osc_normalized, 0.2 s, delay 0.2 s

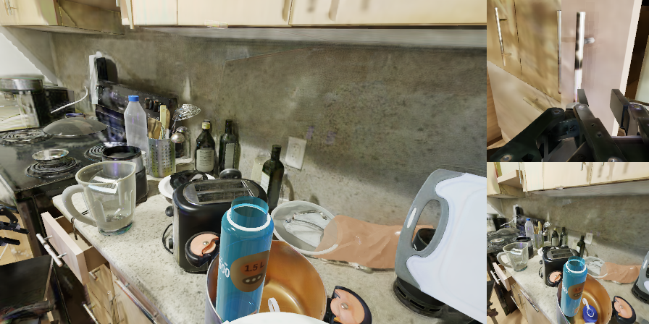R 124 359 136, 67 19 -72, 66 28 69, 30. Camera 367 -413 658, 50 77 -39, 86 -51 9

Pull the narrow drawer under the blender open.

[0.000, 0.000, 0.000, 0.000, 0.000, 0.000, 0.32]
